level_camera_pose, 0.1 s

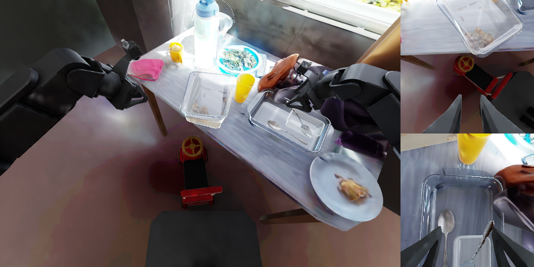R 327 424 389, -36 83 42, 59 -14 80, 61. L -159 335 312, 41 82 41, 71 -1 -70, 22. Base. Camera 572, 0 86 50, 100 -1 0
R582606347464583542559486580061 L460584328541582541571499430022 B500500500

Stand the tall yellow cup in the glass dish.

R572605357460583539558490581082
